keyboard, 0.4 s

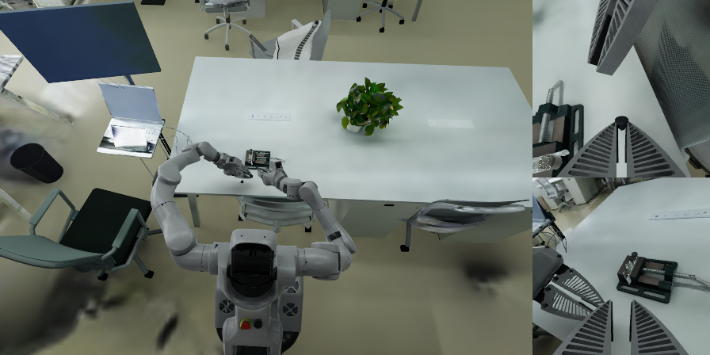R -19 1298 752, -44 64 63, 90 27 35, 24. L -91 1366 760, 65 76 -2, -24 18 -95, 10. Camera 1448, 0 88 48, 100 -1 0

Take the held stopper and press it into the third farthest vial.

R> a42 f9 w1 k4 e7 j5 x1 L> a9 w2 k4 q10 l6 x4
